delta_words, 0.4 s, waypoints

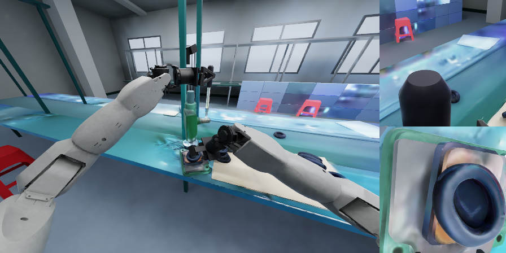R 57 371 389, -39 83 41, -28 -53 80, 33. L 85 30 514, 91 0 42, 42 0 -91, 51. Base. Camera 506, 0 48 88, 100 0 0

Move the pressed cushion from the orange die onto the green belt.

R left 10 down 20 away 11 tipaway 0 open 1 L left 1 open 1 B500500500
